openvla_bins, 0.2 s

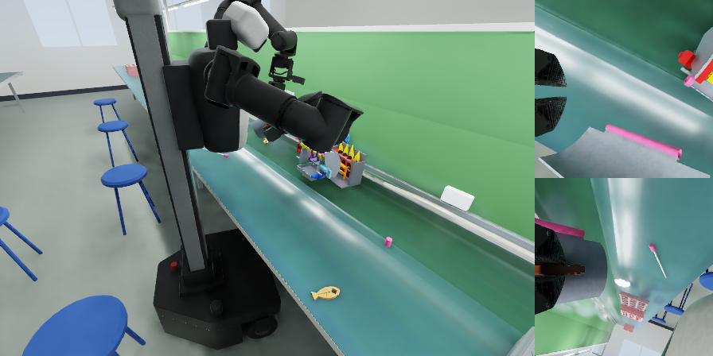R 11 -235 1108, -44 -8 89, -47 -83 -31, 12. L 17 -309 1227, -19 92 33, -48 21 -85, 10. Camera 647, 0 -86 -51

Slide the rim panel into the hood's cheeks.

128 128 128 128 128 128 0 129 128 127 128 129 128 28
